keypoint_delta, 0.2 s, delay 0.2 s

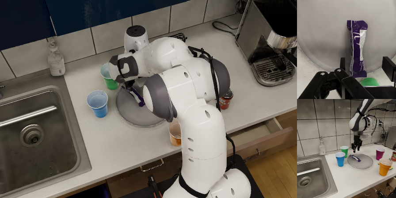R -53 1191 826, -2 100 2, -75 -1 -66, 61. Camera 1427, 0 85 53, 100 0 0

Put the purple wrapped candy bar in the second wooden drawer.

R497510501510500498501501495
